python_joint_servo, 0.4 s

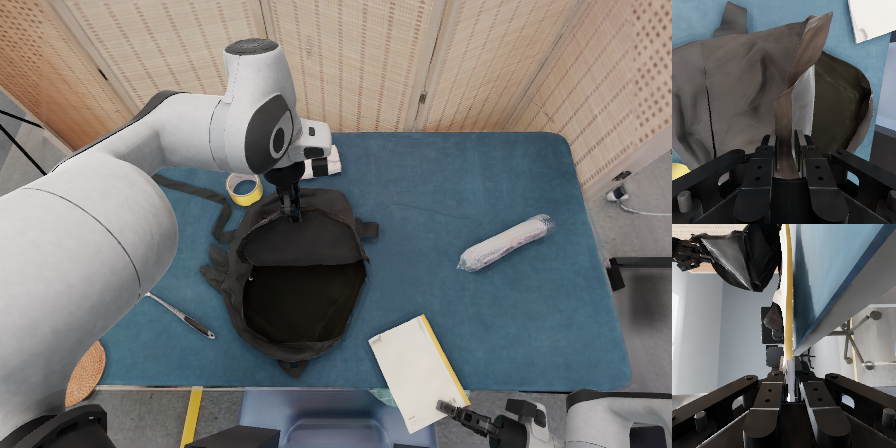R joints -55 46 -2 -150 53 100 -149, 197 -226 16, 31 95 -3, 0 -3 -100, 5. L joints -5 10 -6 -112 -7 109 27, 524 123 243, -23 -9 -97, -96 -16 24, 15. Camera 216 2 888, 41 5 -91, 10 -99 -1
right.servo_j([-0.961, 0.809, -0.040, -2.610, 0.923, 1.749, -2.603])
right.gripper.move(0.005)
left.servo_j([-0.085, 0.171, -0.102, -1.954, -0.125, 1.911, 0.476])
left.gripper.move(0.015)

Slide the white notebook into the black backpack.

right.servo_j([-0.944, 0.575, -0.027, -2.744, 0.910, 1.703, -2.501])
right.gripper.move(0.000)
left.servo_j([-0.085, 0.171, -0.103, -1.954, -0.125, 1.914, 0.476])
left.gripper.move(0.000)
